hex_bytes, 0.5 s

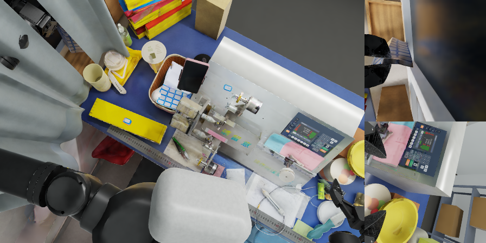R 550 896 -34, 10 59 81, 99 -2 -10, 92. L -448 870 507, -19 87 45, 57 -27 78, 9. Camera 1118, 0 98 17, 100 0 0

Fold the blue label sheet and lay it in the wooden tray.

80080080080080080000071261DA4D8CB8107E0FFF
